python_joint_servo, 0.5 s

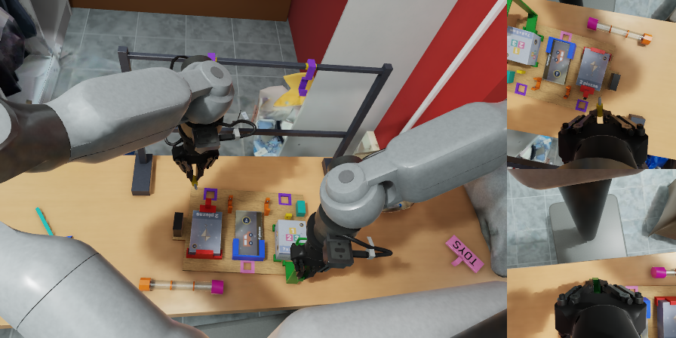R joints 51 67 -90 127 20 -13 -60, 225 -16 105, -10 2 -100, 16 99 0, 12. L joints 126 48 -85 -102 2 -30 66, 461 192 148, 2 2 -100, -11 99 2, 12. Camera 15 232 873, 53 -20 -83, -16 -98 14
right.servo_j([0.893, 1.174, -1.579, 2.212, 0.345, -0.226, -1.048])
right.gripper.move(0.012)
left.servo_j([2.206, 0.842, -1.482, -1.774, 0.029, -0.520, 1.154])
left.gripper.move(0.012)

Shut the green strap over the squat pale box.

right.servo_j([0.920, 1.143, -1.576, 2.166, 0.350, -0.159, -1.083])
right.gripper.move(0.008)
left.gripper.move(0.000)
